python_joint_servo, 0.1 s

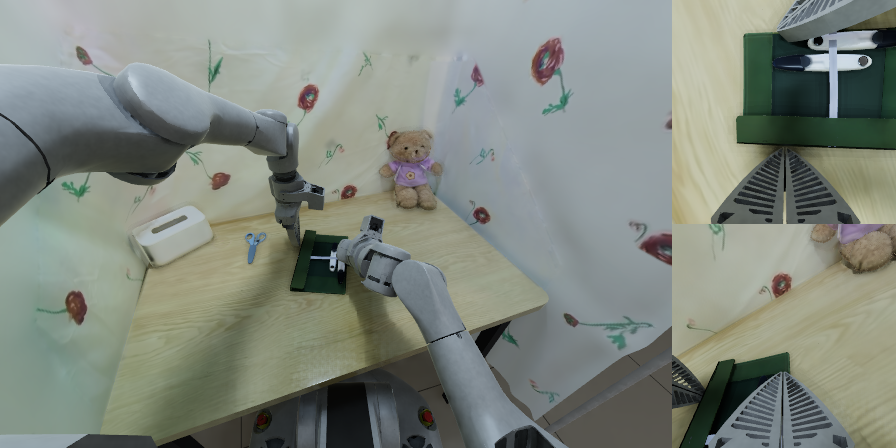R joints -70 4 -18 -108 40 -43 -37, 479 -11 18, 79 17 -59, -8 -92 -37, 0. L joints -24 6 140 -42 -52 16 -59, 499 141 15, 6 -1 -100, -99 9 -6, 0. Base. Camera -115 24 578, 78 -1 -62, -1 -100 -1
right.servo_j([-1.230, 0.062, -0.315, -1.884, 0.695, -0.756, -0.654])
right.gripper.move(0.000)
left.servo_j([-0.424, 0.107, 2.451, -0.732, -0.909, 0.271, -1.023])
left.gripper.move(0.000)
base.move(0.000, 0.000, 0.000)

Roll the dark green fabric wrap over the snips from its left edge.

right.servo_j([-1.227, 0.066, -0.313, -1.872, 0.700, -0.770, -0.660])
left.servo_j([-0.424, 0.098, 2.450, -0.731, -0.909, 0.280, -1.022])
